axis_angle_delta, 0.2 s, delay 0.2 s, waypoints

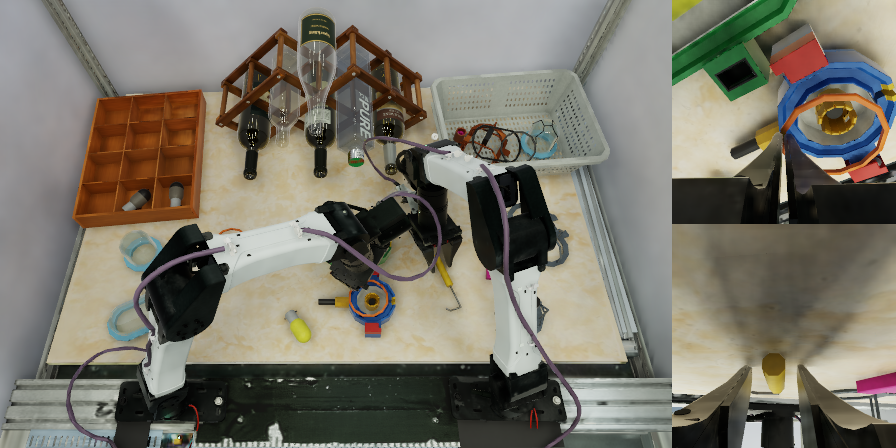R 276 -213 11, -28 -9 -96, 34 -94 -1, 32. L 213 -36 58, 22 -13 -97, -53 -85 -1, 3. Camera -153 -37 957, 48 4 -87, 0 -100 -4

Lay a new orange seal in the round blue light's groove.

right position: 0.1 0.1 0.6; rotation: -0.01 -0.19 0.98 0.5; gripper: 3.2
left position: 0.1 -0.6 -1.4; rotation: -0.82 -0.33 0.47 0.6; gripper: 0.0
